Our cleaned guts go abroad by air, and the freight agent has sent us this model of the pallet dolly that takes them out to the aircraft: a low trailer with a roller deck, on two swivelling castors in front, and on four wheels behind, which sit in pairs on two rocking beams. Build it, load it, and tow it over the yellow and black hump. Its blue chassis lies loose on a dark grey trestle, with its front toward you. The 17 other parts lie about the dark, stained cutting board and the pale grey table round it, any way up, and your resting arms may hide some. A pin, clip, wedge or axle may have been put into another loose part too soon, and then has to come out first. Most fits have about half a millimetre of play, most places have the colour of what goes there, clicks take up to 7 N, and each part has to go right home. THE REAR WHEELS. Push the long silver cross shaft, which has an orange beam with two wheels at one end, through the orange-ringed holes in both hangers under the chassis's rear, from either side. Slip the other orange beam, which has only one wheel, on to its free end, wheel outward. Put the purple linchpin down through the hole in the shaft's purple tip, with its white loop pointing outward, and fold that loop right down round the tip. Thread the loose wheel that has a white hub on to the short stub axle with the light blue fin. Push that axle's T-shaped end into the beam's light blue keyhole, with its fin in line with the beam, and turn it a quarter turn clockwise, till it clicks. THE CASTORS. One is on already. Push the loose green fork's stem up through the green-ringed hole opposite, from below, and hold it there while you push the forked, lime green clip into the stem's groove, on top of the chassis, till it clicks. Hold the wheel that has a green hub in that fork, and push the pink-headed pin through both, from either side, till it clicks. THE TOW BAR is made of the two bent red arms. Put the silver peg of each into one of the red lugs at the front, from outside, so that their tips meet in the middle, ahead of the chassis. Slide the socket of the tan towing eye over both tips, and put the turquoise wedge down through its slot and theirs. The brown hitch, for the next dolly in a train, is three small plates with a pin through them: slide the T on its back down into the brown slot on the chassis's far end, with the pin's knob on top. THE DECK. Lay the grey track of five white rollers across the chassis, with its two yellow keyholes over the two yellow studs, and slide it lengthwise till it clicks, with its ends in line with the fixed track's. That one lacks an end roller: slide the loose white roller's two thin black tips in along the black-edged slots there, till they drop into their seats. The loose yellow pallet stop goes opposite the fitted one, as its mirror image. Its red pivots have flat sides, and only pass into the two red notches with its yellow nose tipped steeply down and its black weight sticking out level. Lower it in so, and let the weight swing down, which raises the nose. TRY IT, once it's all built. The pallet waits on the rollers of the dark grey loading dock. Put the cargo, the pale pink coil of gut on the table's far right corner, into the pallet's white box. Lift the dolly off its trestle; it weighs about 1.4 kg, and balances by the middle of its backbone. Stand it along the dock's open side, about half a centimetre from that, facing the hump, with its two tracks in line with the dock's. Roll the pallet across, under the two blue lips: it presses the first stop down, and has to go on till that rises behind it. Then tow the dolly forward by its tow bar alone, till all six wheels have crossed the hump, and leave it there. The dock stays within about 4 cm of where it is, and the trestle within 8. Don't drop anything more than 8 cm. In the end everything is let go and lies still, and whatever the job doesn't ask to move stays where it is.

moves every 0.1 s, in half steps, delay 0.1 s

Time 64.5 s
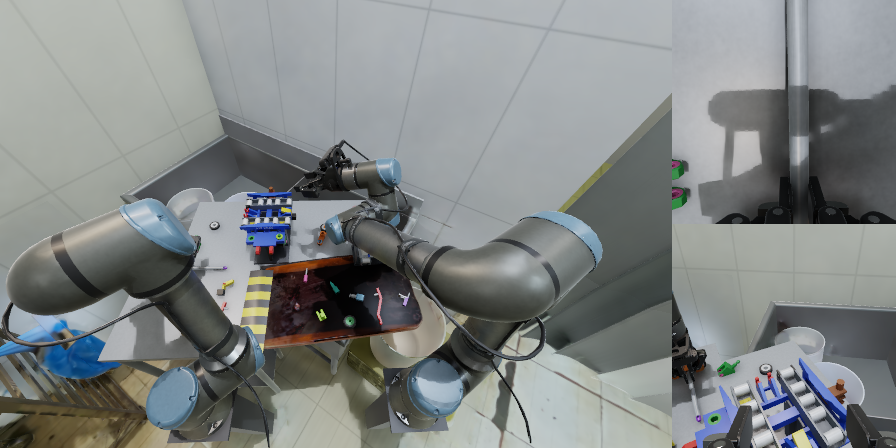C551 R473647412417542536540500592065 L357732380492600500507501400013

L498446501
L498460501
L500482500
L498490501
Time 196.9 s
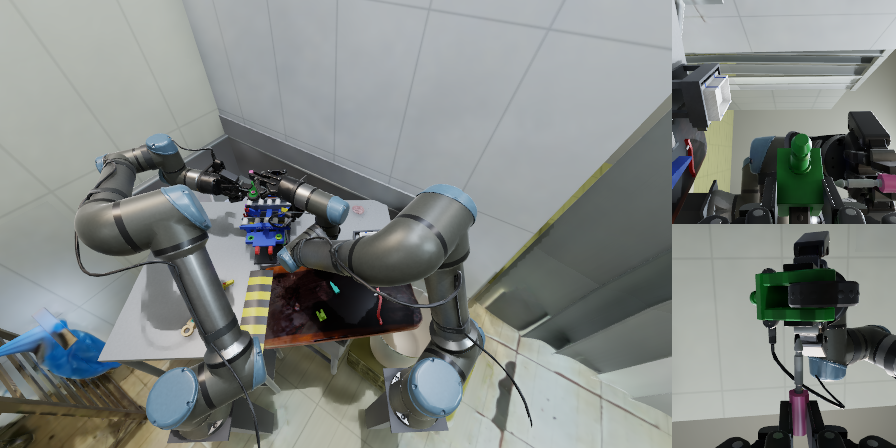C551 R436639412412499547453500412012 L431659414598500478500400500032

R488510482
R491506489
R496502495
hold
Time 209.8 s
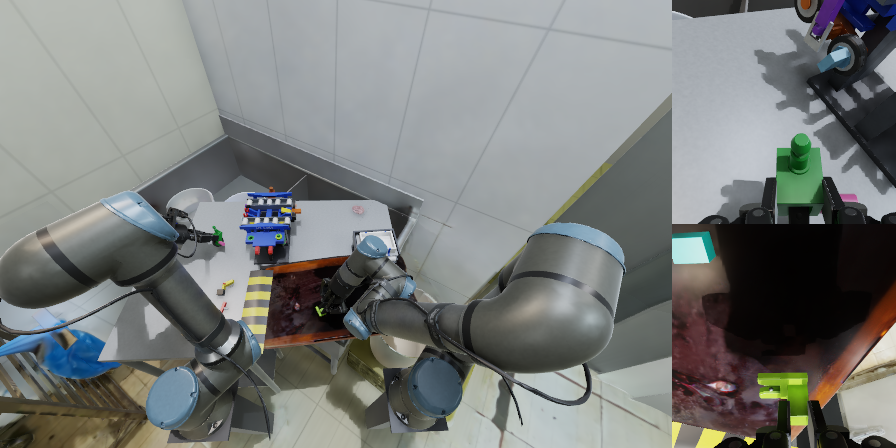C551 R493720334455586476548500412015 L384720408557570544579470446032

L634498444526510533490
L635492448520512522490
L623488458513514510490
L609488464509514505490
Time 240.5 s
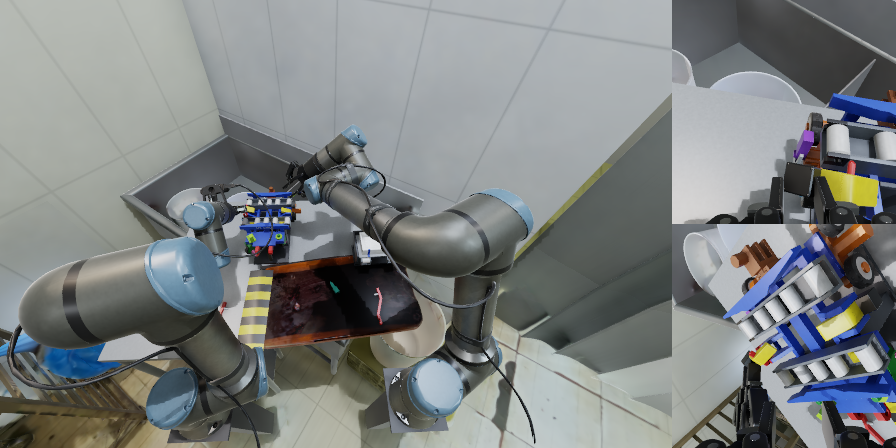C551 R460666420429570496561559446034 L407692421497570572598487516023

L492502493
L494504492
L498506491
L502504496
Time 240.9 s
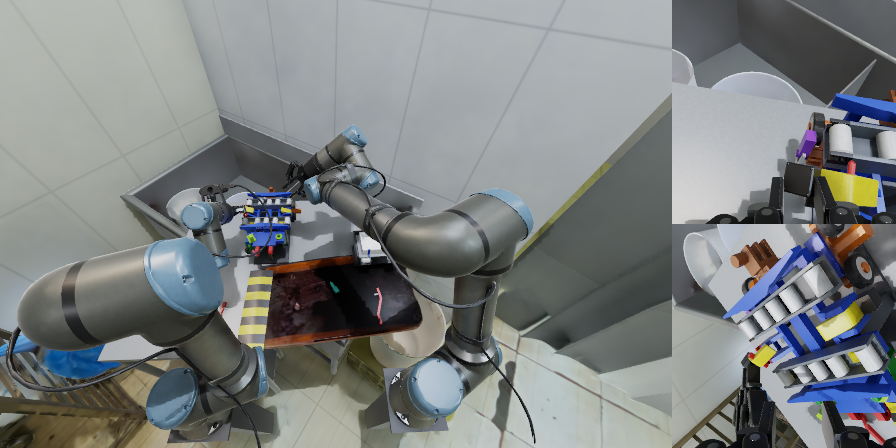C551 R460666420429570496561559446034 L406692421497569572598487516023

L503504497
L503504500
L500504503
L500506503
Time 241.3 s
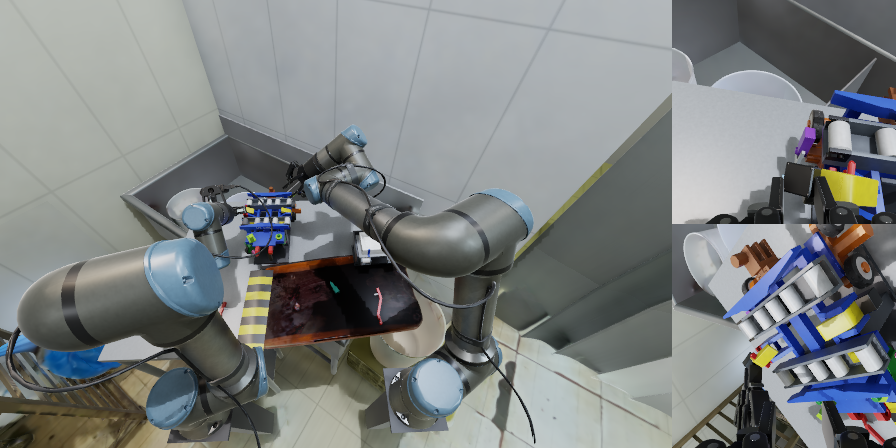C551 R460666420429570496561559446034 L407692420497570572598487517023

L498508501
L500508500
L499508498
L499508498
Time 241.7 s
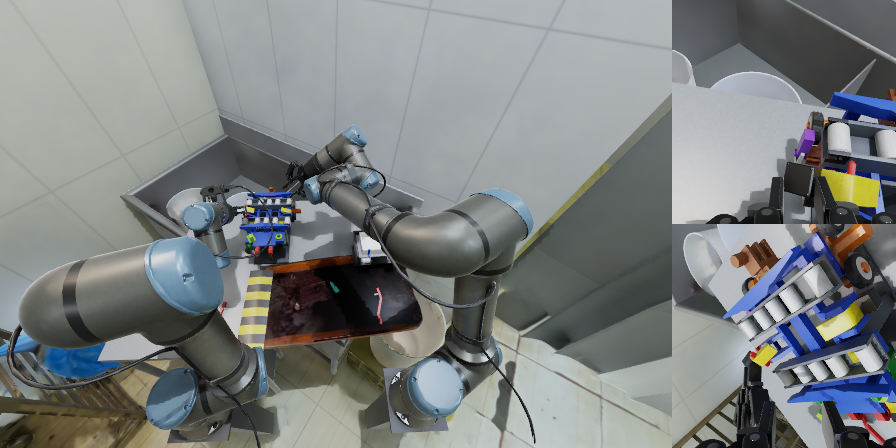C551 R460666420429570496561559446034 L407692421497569572598487516023

L499506498
L499506498
L499506498
L499506498
L499506498
L499506498
L499506498
L499506498
L499506498
L499506498
L499506498
L499500498
L499494498
L499488498
L499484498
L499490498
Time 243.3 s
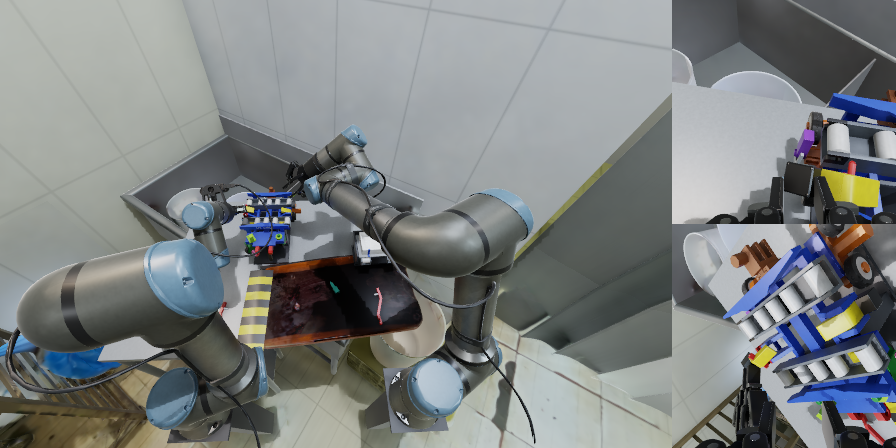C551 R460666420429570496561559446034 L407691421497570572598487517023

L498496501
hold
hold
hold
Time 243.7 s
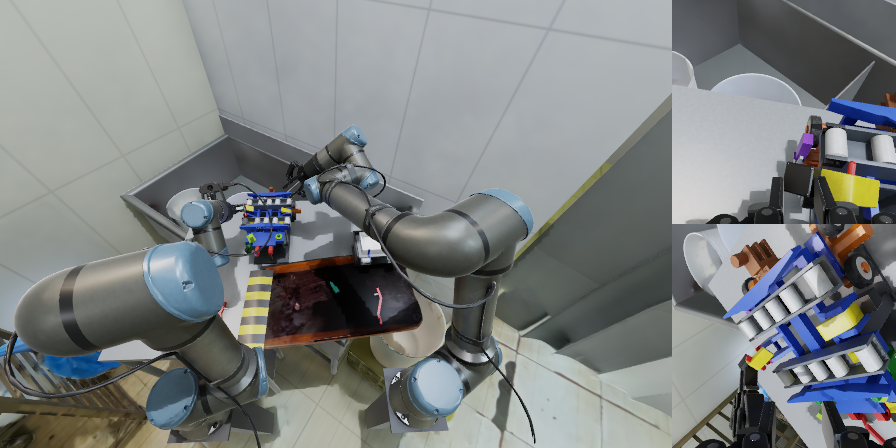C551 R460666420429570496561559446034 L407690421497570572598487517023

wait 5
R497504503496506501500 L502492499
R495508504491514505500 L504482499
R485524507476530514500 L518476501497500497490
R478534505466542522500 L530478502495500494490
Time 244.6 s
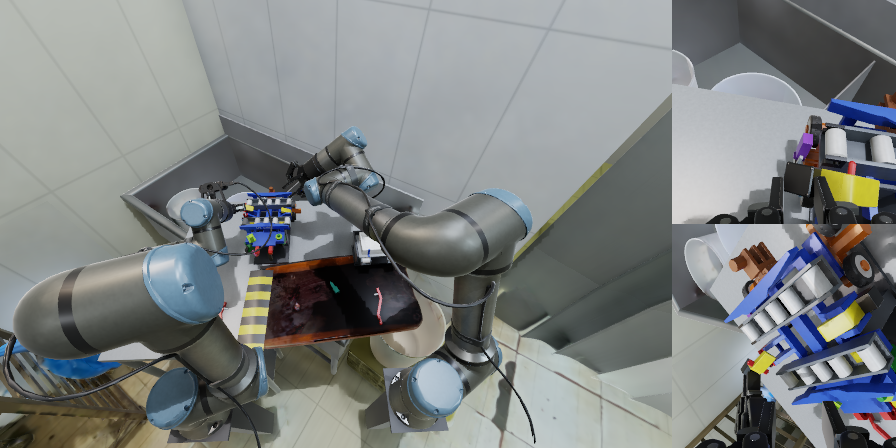C551 R459667421427568498556558441034 L407688421497570571598487517023

R468552508448552531500 L538486503491500489490
R463560509439554536500 L540492501489500486490
R458566508439546536500 L542498502487502484490
R461562509447536530500 L542500502487502484490
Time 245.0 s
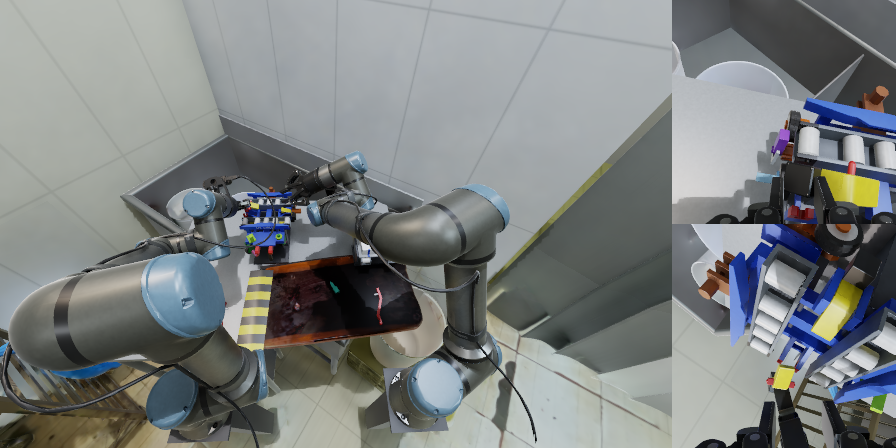C551 R453676422415553503522541412034 L414687421502575567596481518023

R468550505467520519500 L540502501490502488490
R476538502479512512500 L540502501490500488490
R488514502494504505500 L541504500491500492490
R494506502 L542504502492500493490
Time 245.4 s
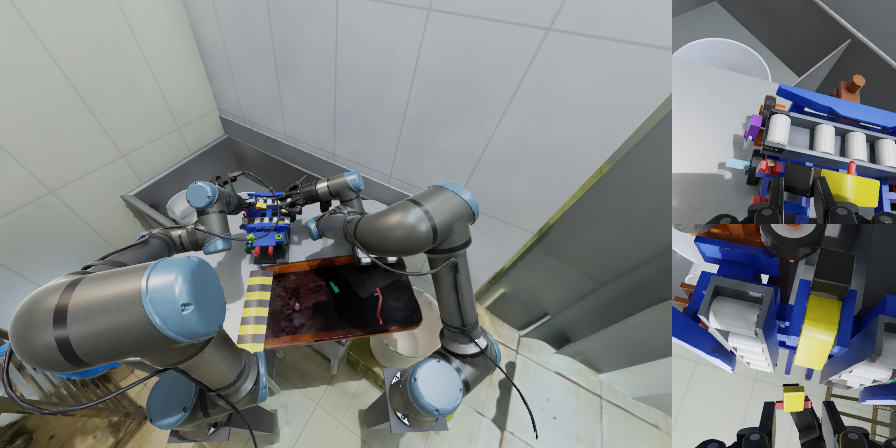C551 R448685423410543505505523403034 L422687421509579561594474520023

L537506501
L530506502
L516504500
L508500501
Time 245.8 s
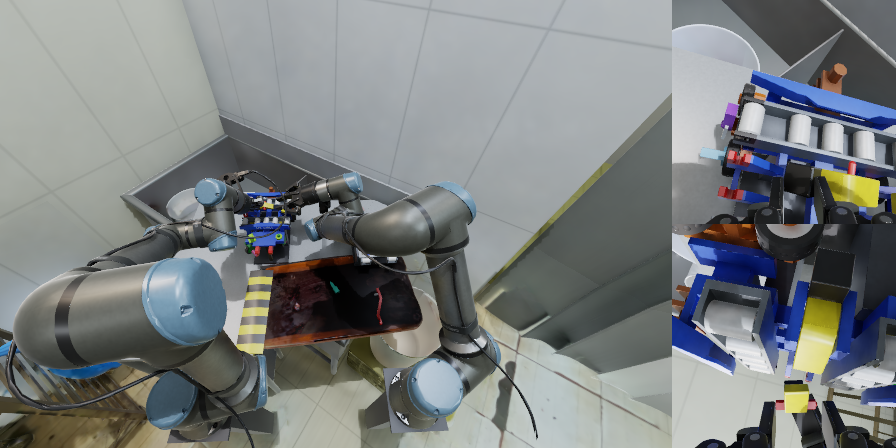C551 R447685423410543505505523403034 L427688421510580559594473520023

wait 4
R493504501
R484508500
R470514501503500500500
R463516502
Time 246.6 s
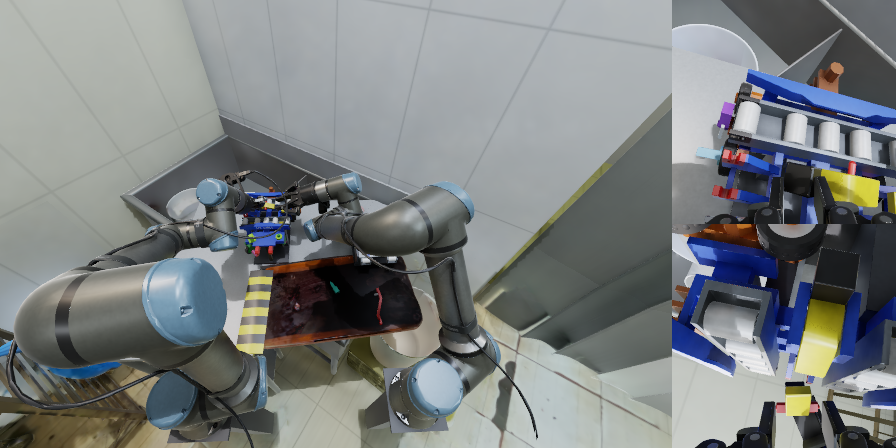C551 R446686424410543505505523403034 L427688421510580559594473520023

R464516503
R470514501
R480510501
R486506498
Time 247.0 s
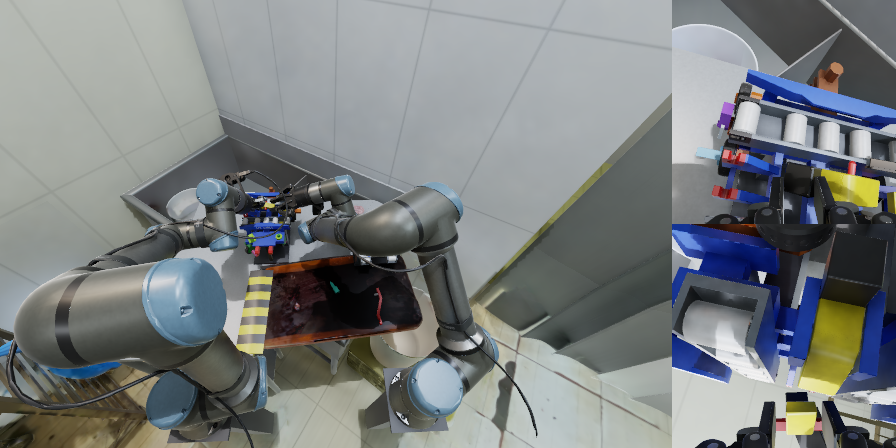C551 R440689424410543506505524403034 L427688422510580559594473520023

R493502501
R494500499
R497500500500500500466
R499500498500500500466
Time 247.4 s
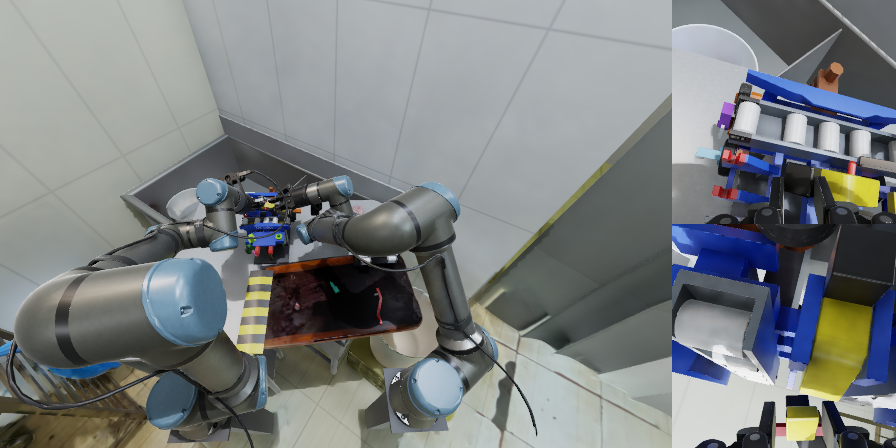C551 R439689424410543506505524403034 L427688422510580559594473520023

R499500498500500500468
R499500498500500500480
R499500498500500500480
R499500498500500500480
L500500500499500498514
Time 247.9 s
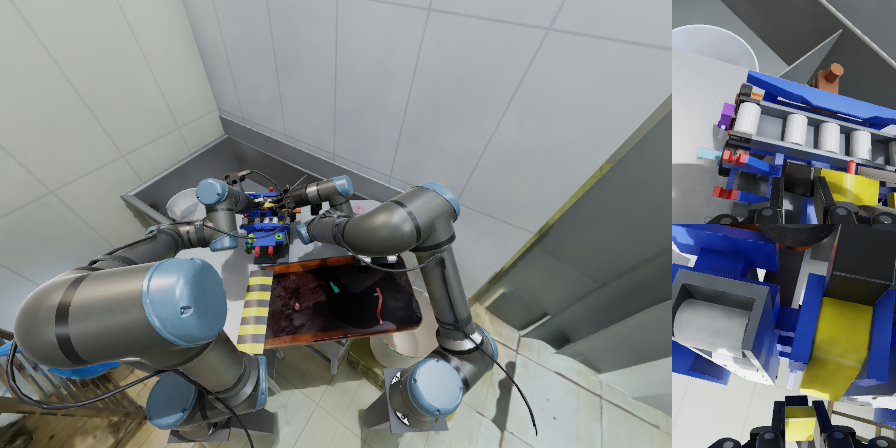C551 R439689424410543506505524403021 L427688422510580559594473520023

L499500498499500498508
L502500499500500497508
hold
L499492493
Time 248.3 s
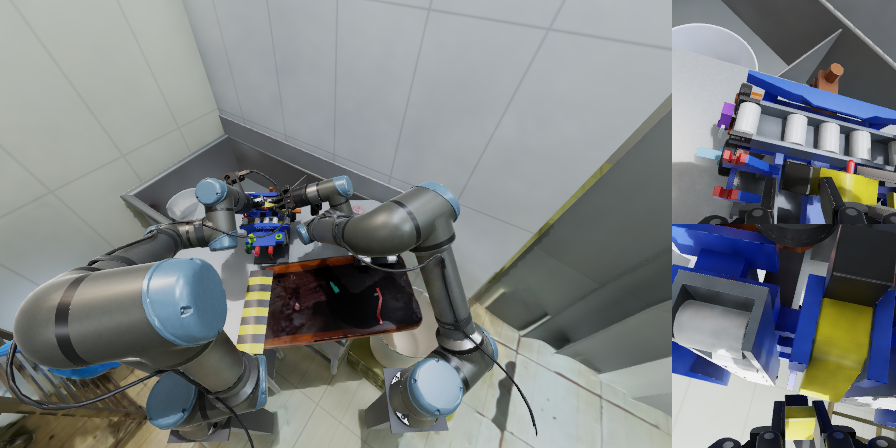C551 R439689424410543506505524403021 L427688422511580559594472520031

L496484485
L494470477498502501500
L494464474
L493468482498520510500
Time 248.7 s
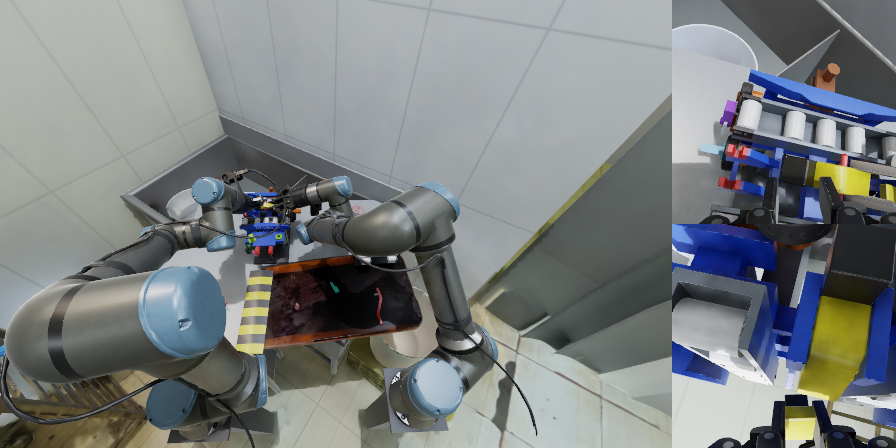C551 R439689424410543506505524403021 L427684419511580559594472519031

L493476495498536517500
L493486503497564528500
L494486505496578534500
L492490506499594537500
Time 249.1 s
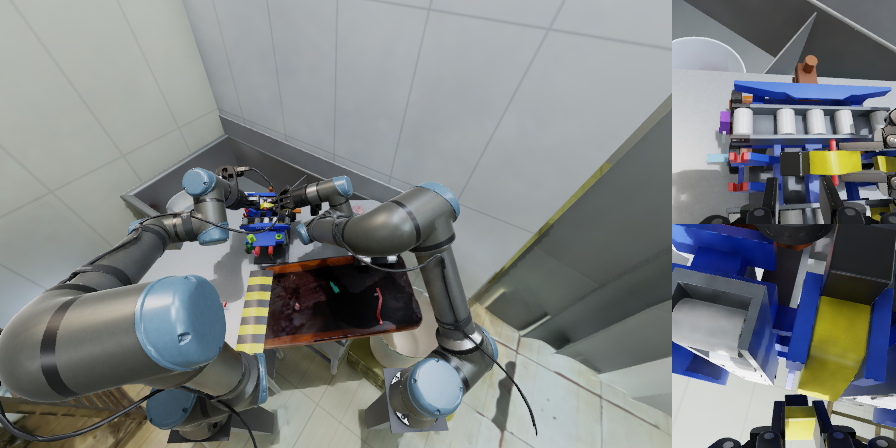C551 R439689424410543506505524403021 L426680418518584552598488486031

L493492508502598534500
L492496509505600529505
L493496511508600527505
L493502511513600523505
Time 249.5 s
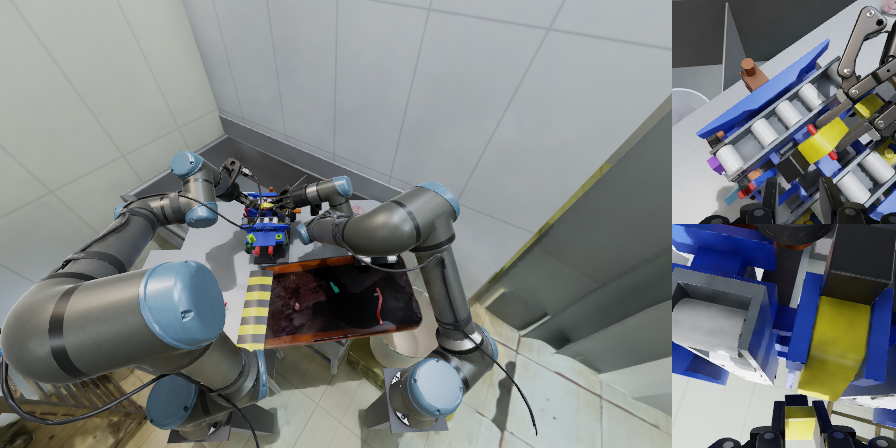C551 R439689424410543506505524403021 L425679419528587541577505436033

L493502511516602520500
L495506509517588515500
L496506511516576510500
L499510508511550504500
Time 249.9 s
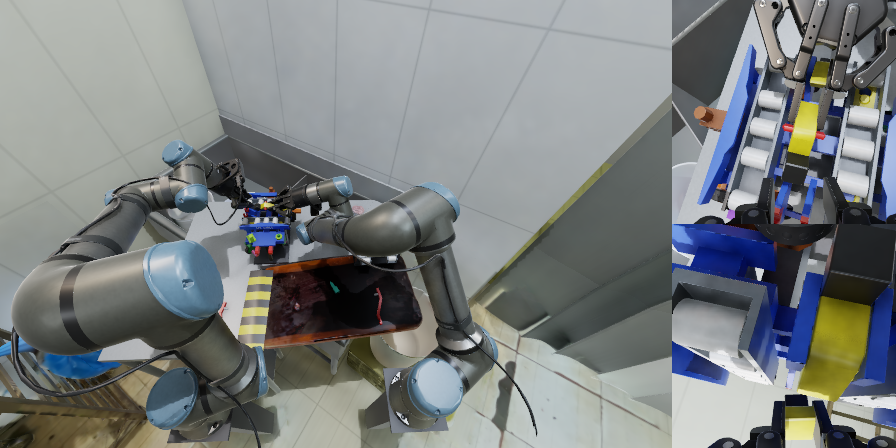C551 R439689424410543506505524403021 L424679421540588527520521404036

L499510508508534504500
L498508504503514500500
L497504503501506502500
hold
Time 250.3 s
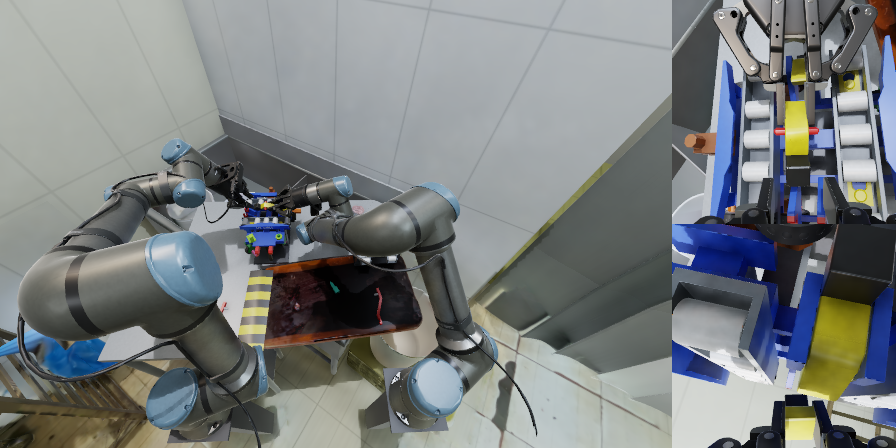C551 R439689424410543506505524403021 L424680422543587524505524403036

hold
hold
hold
L504510502502500499500
L508518504
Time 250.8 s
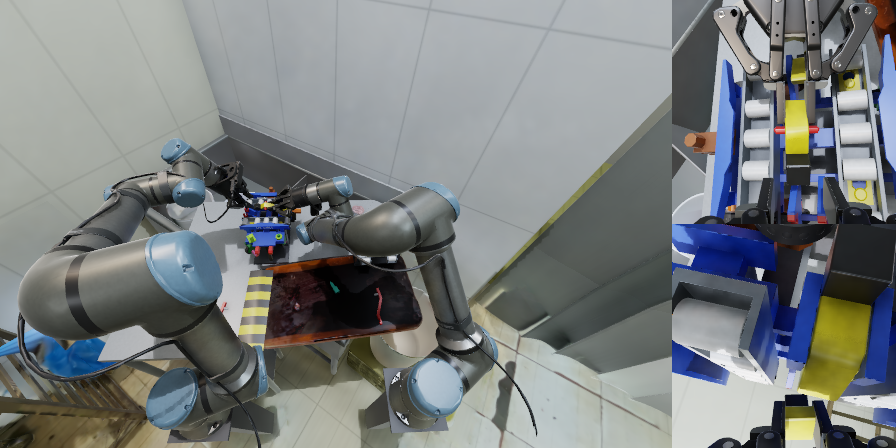C551 R439689424410543506505524403021 L424680422542587524505525403036

L515532506502498496500
L518540509
L518540509
L516532507
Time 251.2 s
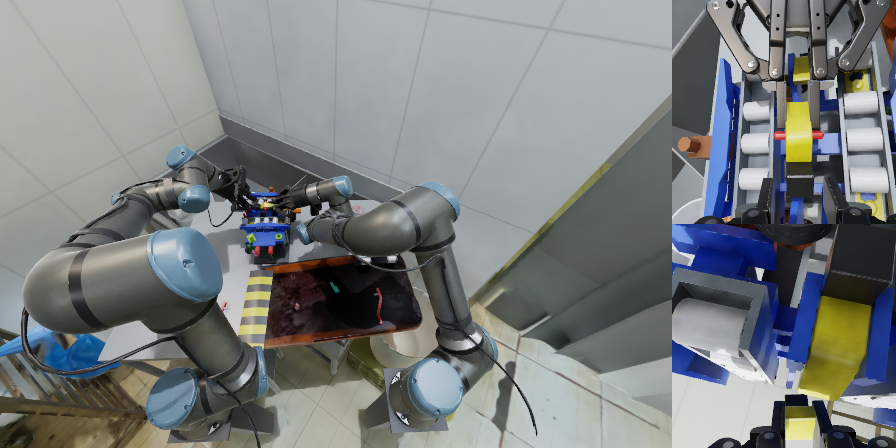C551 R439689424410543506505524403021 L426686423543586526506526404036

L511520504
L507514502
L503508500
L502506499
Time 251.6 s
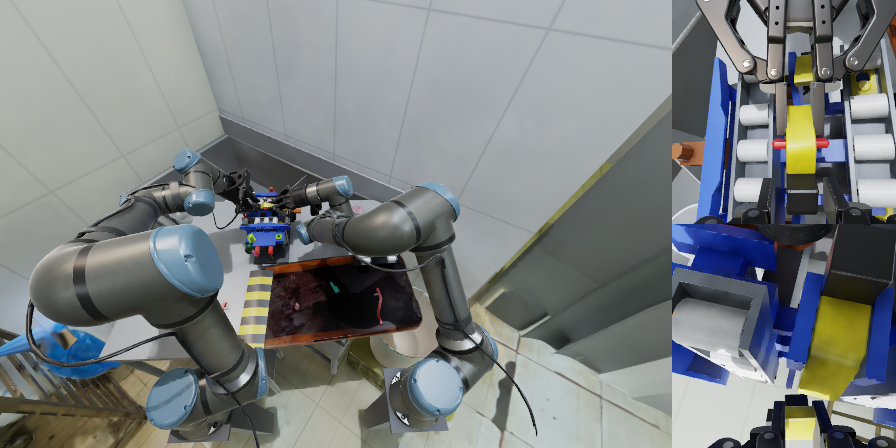C551 R439689424410543506505524403021 L428689424544586526506526404036

L502504499502500499464
L502502499502500499464
L500502500502500499466
L500500500500500500479
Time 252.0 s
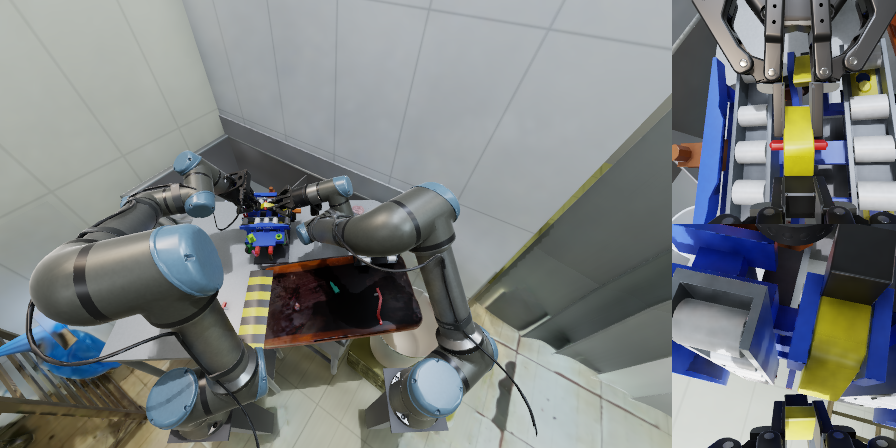C551 R439689424410543506505524403021 L428690424544586526507526404021

L500500500500500500479
L500500500500500500479
R500500500500500500520 L500500500
R500500500500500500520
R500500500500500500520
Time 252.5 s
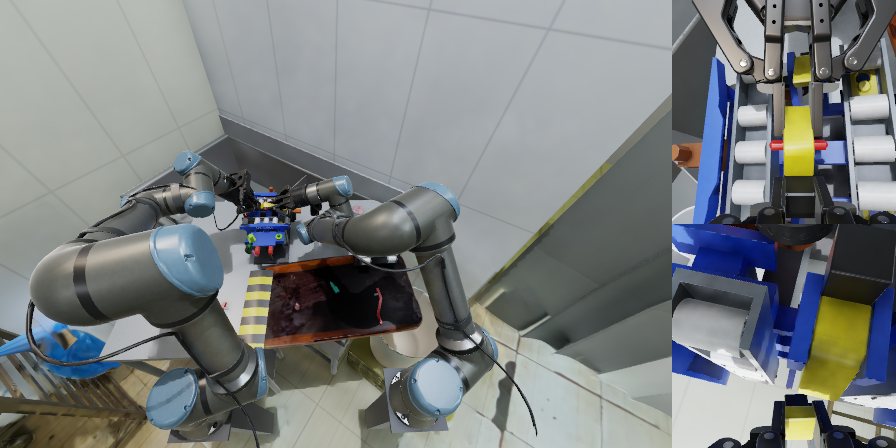C551 R439689424410543506505524403029 L428690424544586526507526404021

R500500500500500500511
R510496500
R520492499
R539484497
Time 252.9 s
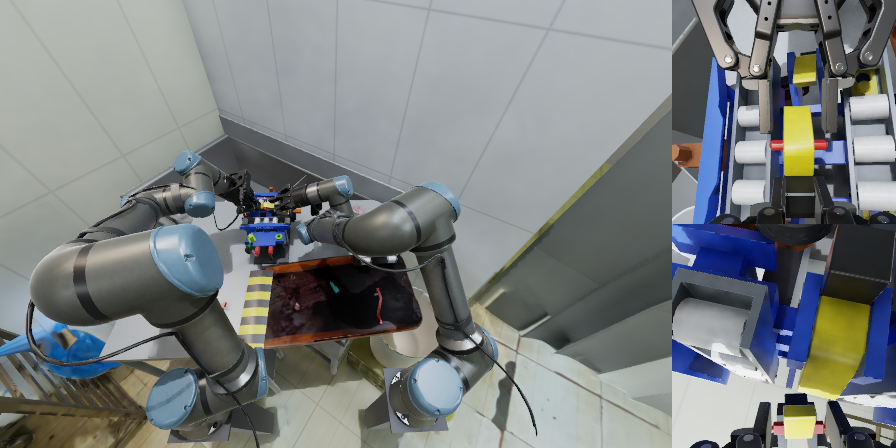C551 R440688424410542506505524403040 L428690424544586526507526404021

R549478497 L500500500
R546478496
R534484498
R517494499
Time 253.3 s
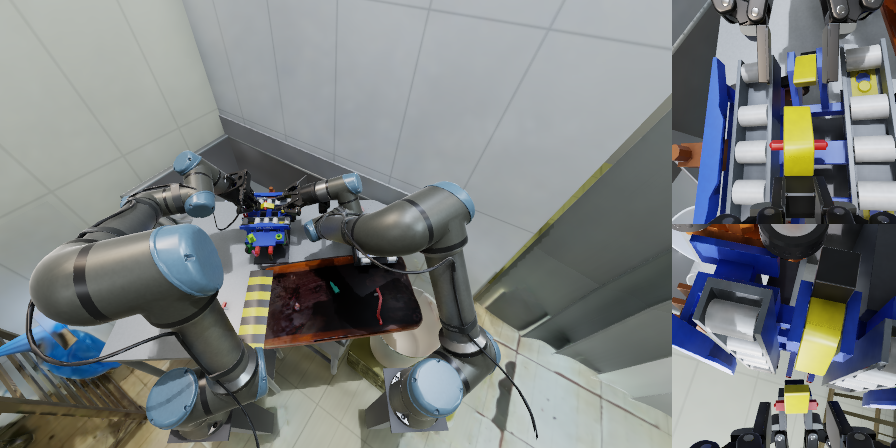C551 R448685423410542506505524403040 L428690424544586526507526404021

R508498501
hold
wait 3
L489492499498500504490
L480486498495500507490
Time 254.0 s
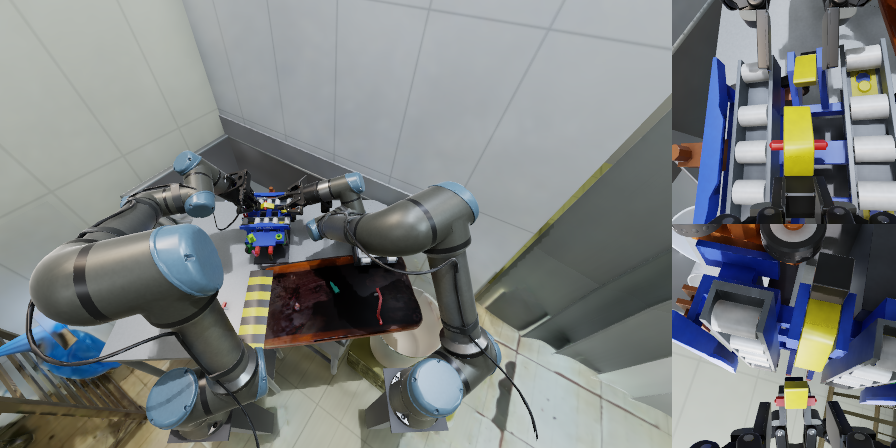C551 R449684423410543506505524403040 L428690424544586526506526404021

L451476496483496527490
L430472492470494542490
L414476492462494558490
L414486492462494558490
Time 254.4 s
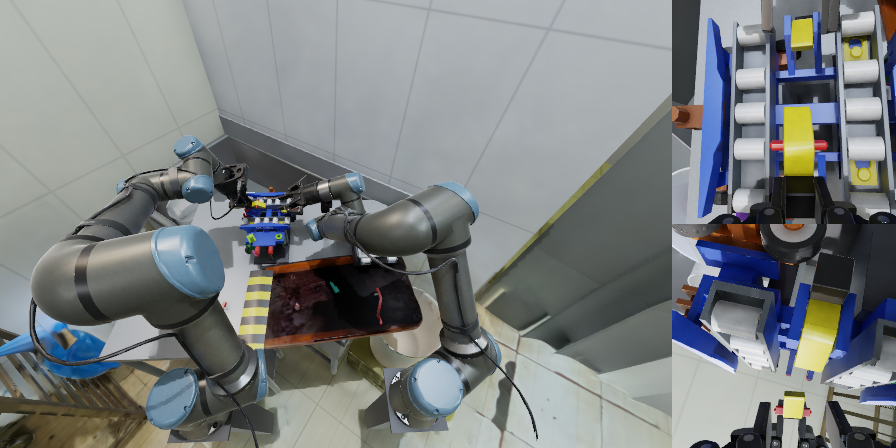C551 R449684423410543506505524403040 L418685423526595515505515401021

L438498496474496544490
L458506498486498527490
L483508498495500509490
L493504501
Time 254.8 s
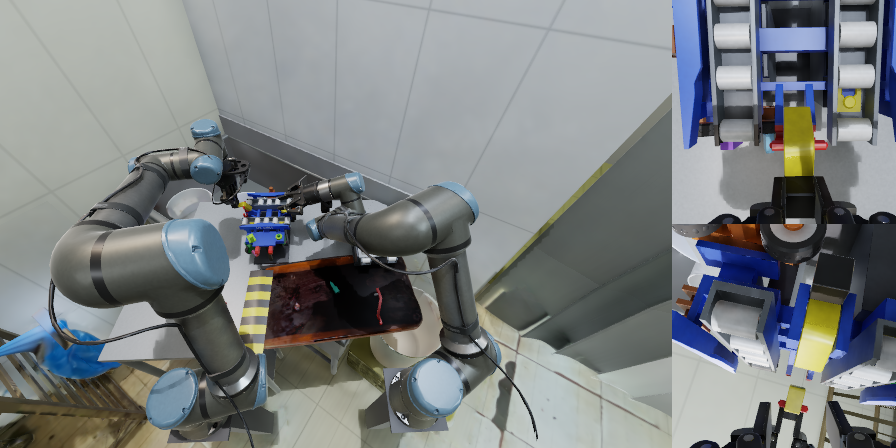C551 R449684423410543506505524403040 L407685422500600501505501400021

hold
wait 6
L500504500
L501508502
L501512502
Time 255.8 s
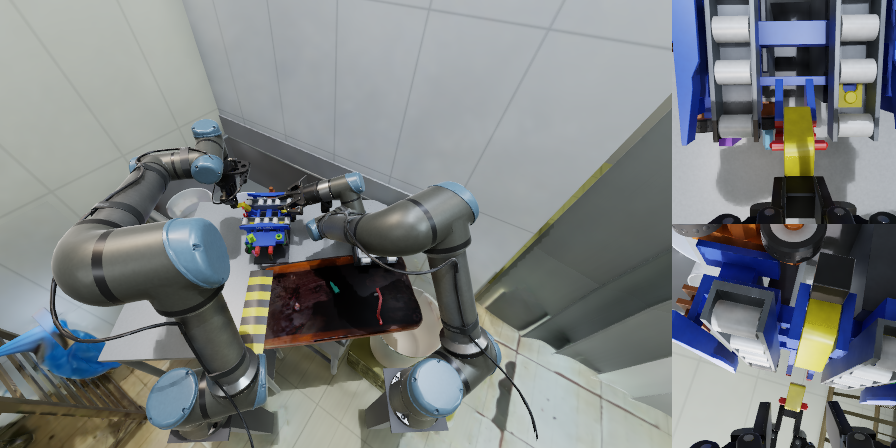C551 R449684423410543506505524403040 L407686422500600500505500400021

L503514500502500499490
L502510499
L500504500
hold
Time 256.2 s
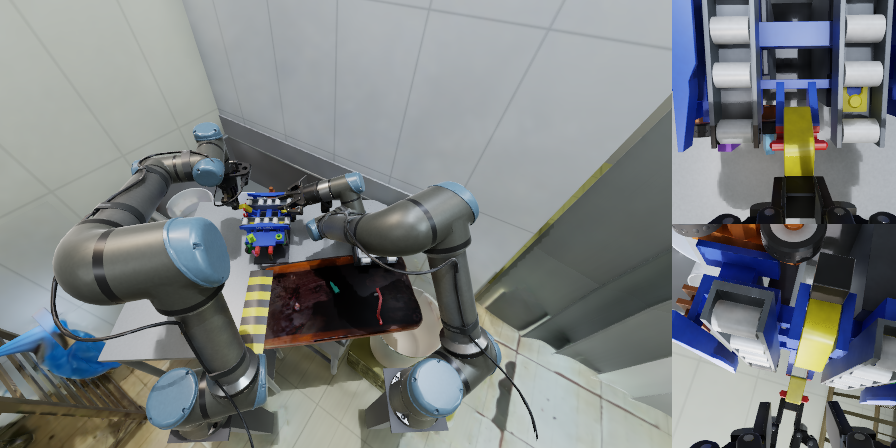C551 R449684423410543506505524403040 L408688422501600501505501400021

hold
L497500500501502502490
L496500498
L496504498
L499508498
L500510500
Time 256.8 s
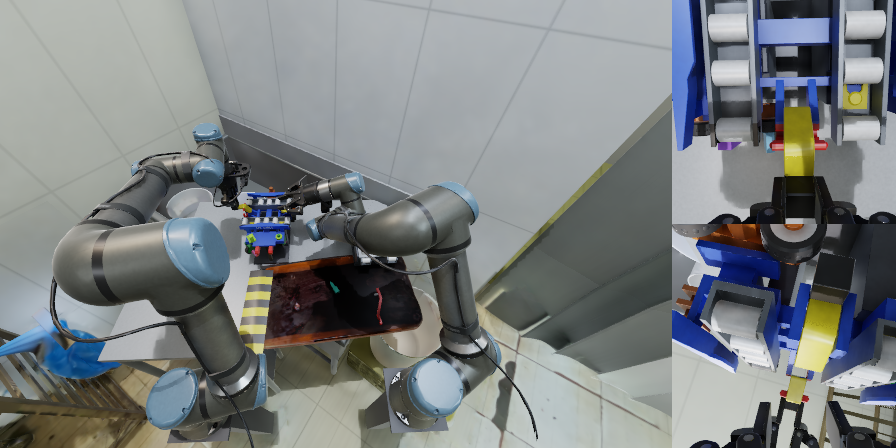C551 R449684423410543506505524403040 L407688422500600501504501400021

L500510500
L500508500
L500506500
L500504500
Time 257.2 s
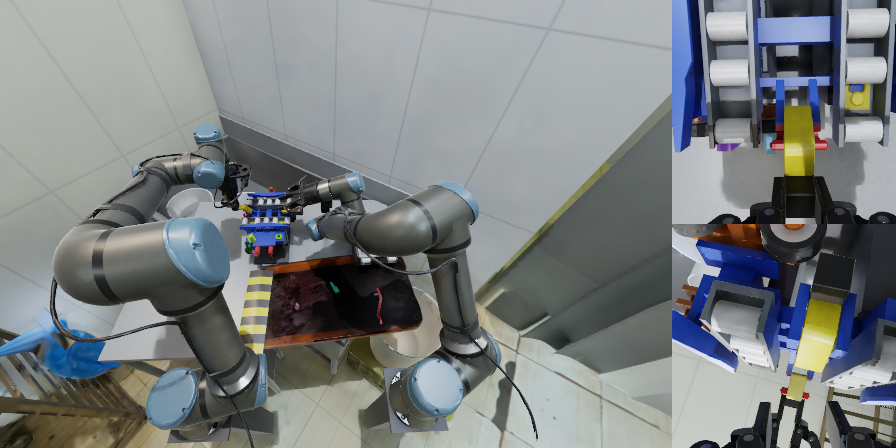C551 R449684423410543506505524403040 L407689422500600502504502400021

L500504500
hold
hold
hold
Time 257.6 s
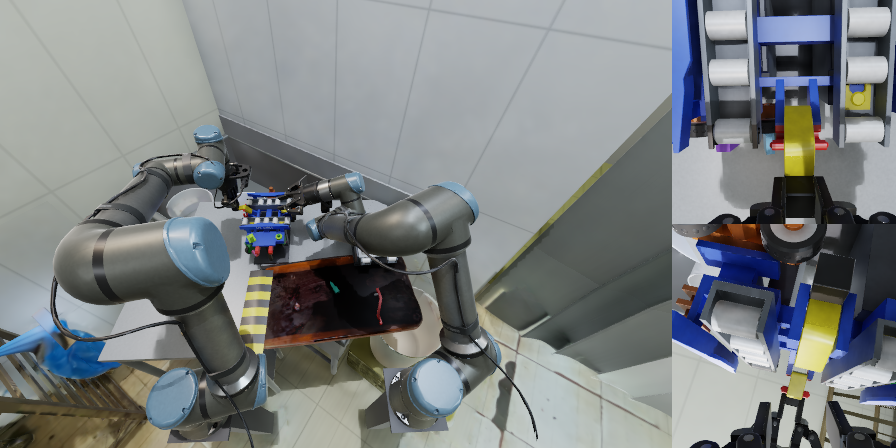C551 R449684423410543506505524403040 L407689422500600501504501400021

hold
L500504500500500503490
L499506498
L499508498501498504490
L499508498
L500504500
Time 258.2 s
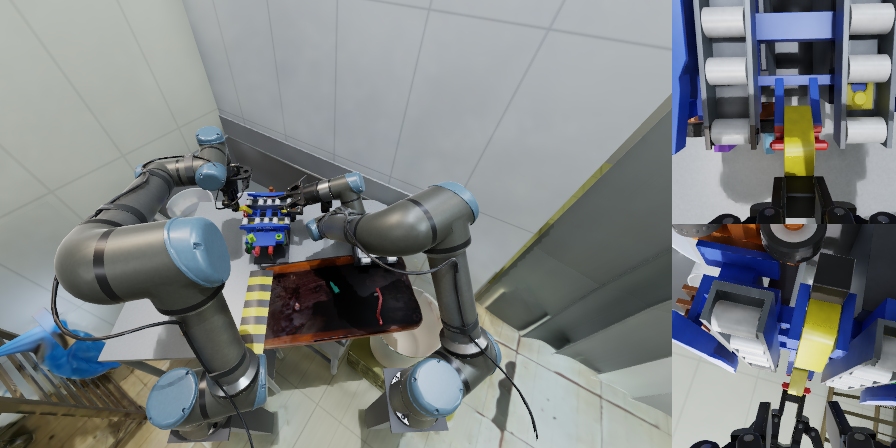C551 R449684423410543506505524403040 L407691422498600502505502400021

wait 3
L500504500
L502510499500500503490
L502512499
L500512500
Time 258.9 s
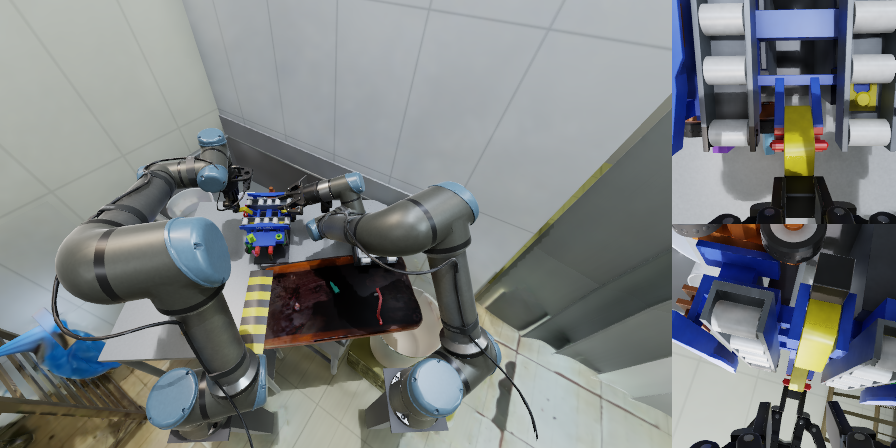C551 R449684423410543506505524403040 L407692422497600502505502400021

L500510500
L500508500
L500504500
hold
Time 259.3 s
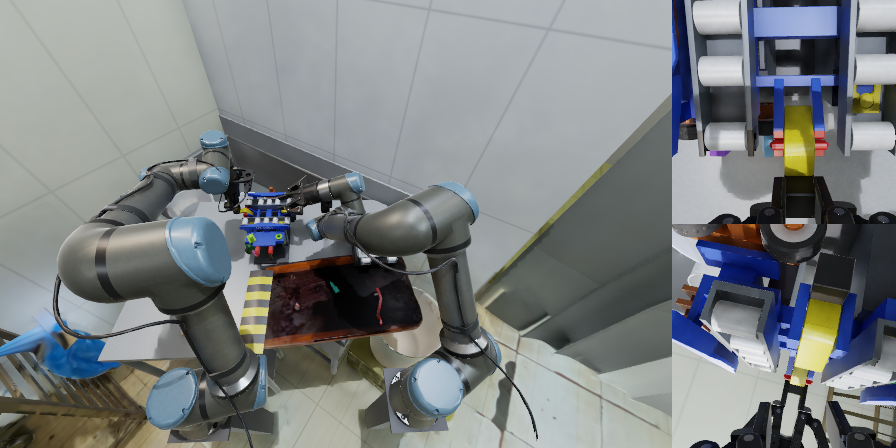C551 R449684423410543506505524403040 L407693422497600502505502400021

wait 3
L500504500
L500506500
L500510500
L500510500
L500510500
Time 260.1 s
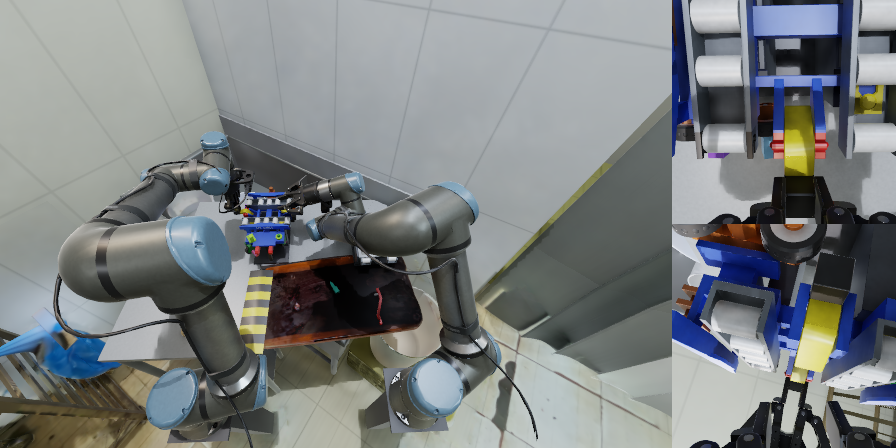C551 R449684423410543506505524403040 L407695422497600502505502400021

L500508500
L500504500
hold
hold
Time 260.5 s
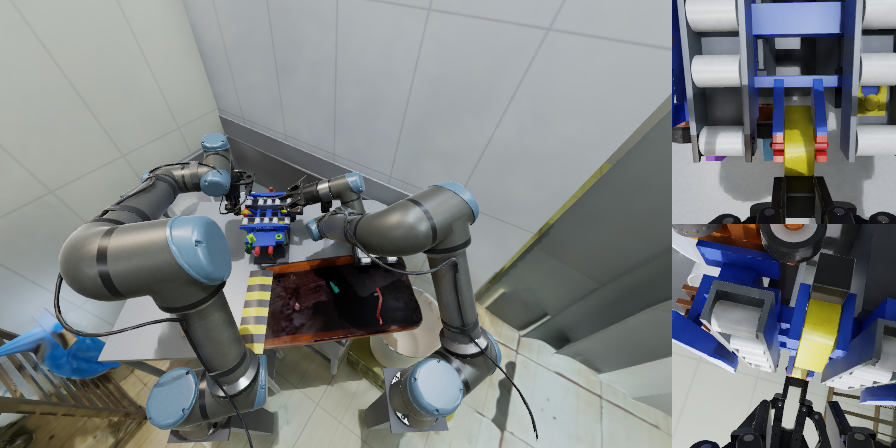C551 R449684423410543506505524403040 L407696422497600502505502400021

hold
L500500500500500500520
L500500500500500500520
L500500500500500500520
L500500500500500500512
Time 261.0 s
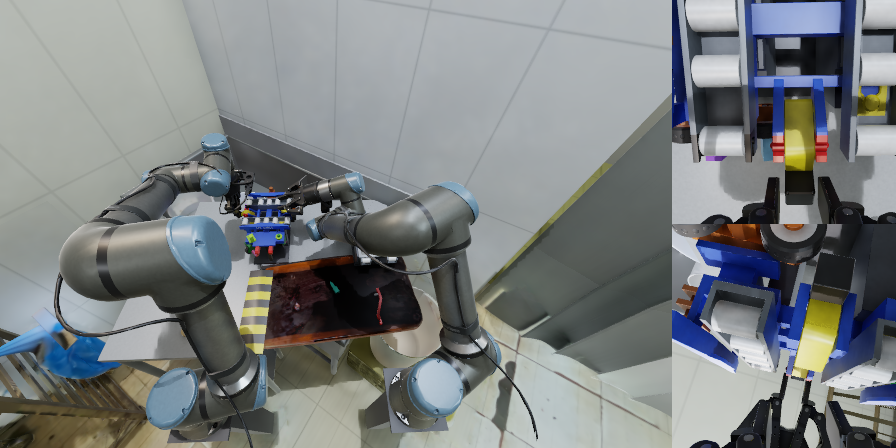C551 R449684423410543506505524403040 L407696422497600502505502400041

L500490500
L500478500
L502456499
L502440499
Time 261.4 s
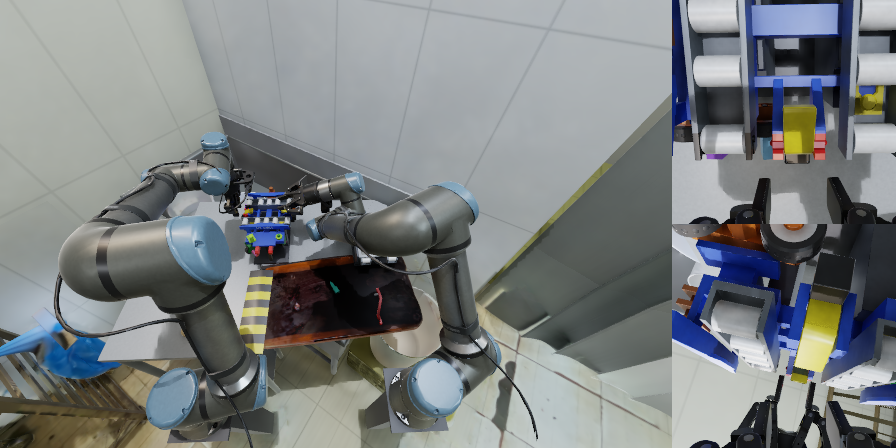C551 R449684423410543506505524403040 L407693422497600501505501400041

L502446499
L500458500
L500478500
L501486502
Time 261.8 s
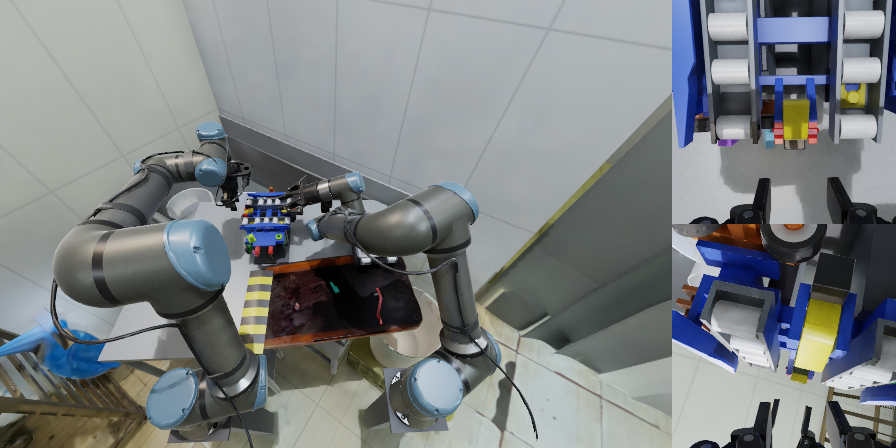C551 R449684423410543506505524403040 L407685422497600501505502400041

L500496500
L500496500
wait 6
L500496487499496498500
L499494473499492498500
